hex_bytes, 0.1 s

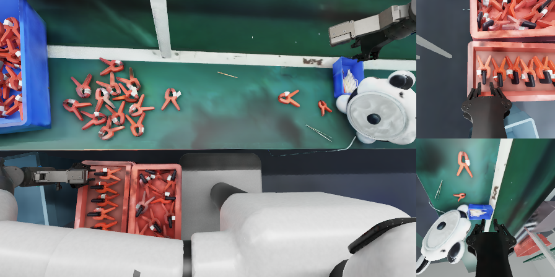R 481 523 326, 19 97 16, -15 -14 98, 26. L -353 848 -35, 50 87 -1, -2 -1 -100, 25. Camera 718, 10 99 13, 99 -10 0

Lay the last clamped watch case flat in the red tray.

800800800800800800A4685480D7367E3809824A2B
